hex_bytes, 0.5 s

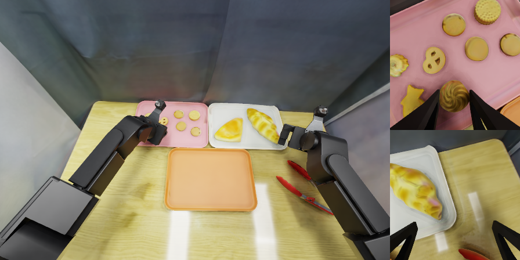R 358 519 273, 18 81 55, 95 0 -32, 99. L -119 569 325, 27 85 45, 86 0 -52, 39. Base. Camera 615, 1 86 50, 100 -2 0

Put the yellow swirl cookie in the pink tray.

8008008008008008000007587AC8D48197DE7D0A8E800800800
